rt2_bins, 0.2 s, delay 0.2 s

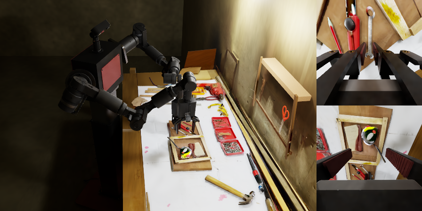R 544 -152 156, 0 0 -100, -86 -51 0, 85. L 452 15 41, 0 1 -100, -39 -92 -1, 18. Camera 862 -1473 1265, -28 78 -56, 94 34 0

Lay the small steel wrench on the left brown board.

0 128 128 128 128 128 128 0 122 134 162 129 130 129 83
